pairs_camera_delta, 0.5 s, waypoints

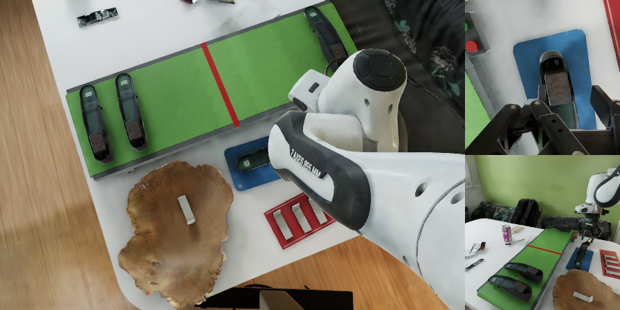R 173 -31 786, -4 23 97, 7 97 -23, 52. Camera 854, 1 -24 -97

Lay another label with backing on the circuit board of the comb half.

position x=+32 y=+57 z=-14 rotation rx=+0.3 ry=+3.2 rz=+38.5 grip=-8
